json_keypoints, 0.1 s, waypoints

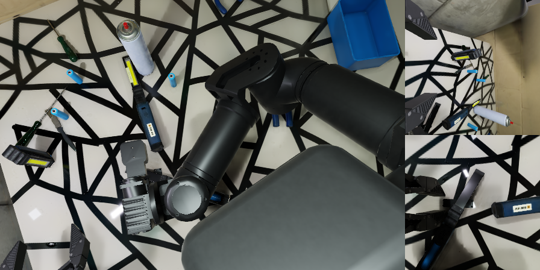R 193 127 33, 0 1 -100, -37 -93 -1, 32. L 265 340 167, 78 -23 -59, -28 -96 -1, 108. Camera 153 22 819, 15 -10 -98, -56 -83 0
{"right": {"points": [192.5, 126.1, 153.0, 202.2, 151.6, 33.3, 182.9, 103.2, 32.7]}, "left": {"points": [171.7, 367.2, 237.4, 246.7, 279.0, 166.3, 283.0, 401.5, 167.2]}}

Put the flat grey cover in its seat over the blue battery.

{"right": {"points": [191.7, 128.0, 145.7, 201.5, 151.6, 25.7, 181.9, 105.0, 25.6]}}
